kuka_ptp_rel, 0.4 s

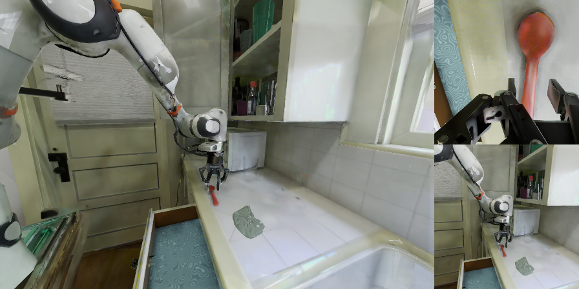R joints -9 29 12 -110 -14 130 122, 591 10 42, -12 -9 -99, 93 -36 -8, 42. Camera 289 -475 353, 54 82 -19, 83 -55 1

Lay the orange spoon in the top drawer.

PTP_REL {A1 0.07, A2 1.07, A3 -0.18, A4 -0.02, A5 -0.34, A6 1.11, A7 0.25}
GRIP(42.2)
